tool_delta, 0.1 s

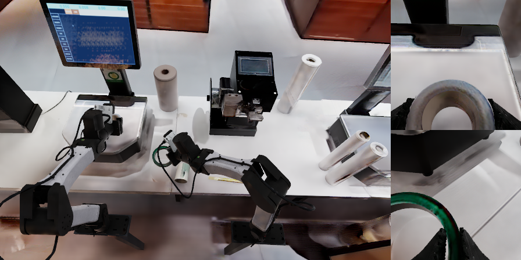R -90 846 459, -57 63 53, 68 -1 73, 14. L -330 775 562, 4 52 85, 100 0 -4, 60. Camera 1000, 2 83 55, 100 -3 0

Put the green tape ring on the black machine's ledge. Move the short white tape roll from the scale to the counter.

R511521461496499504487 L503512503499500500480
